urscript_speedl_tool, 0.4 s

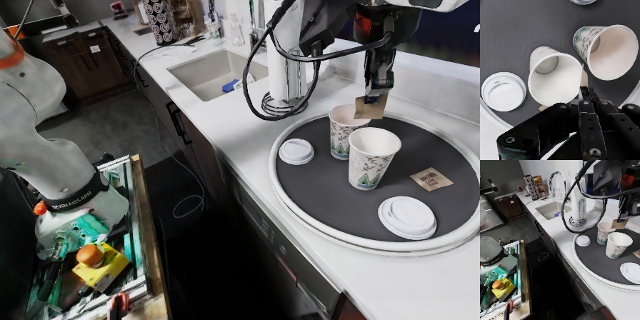R 195 224 372, 16 96 21, 26 -25 93, 3. Camera 447, -10 67 74, 99 15 0

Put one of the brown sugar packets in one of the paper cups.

speedl(in_tool([-0.018, -0.005, -0.010, 0.33, 0.10, -0.15]), a=5)
rq_move(254)
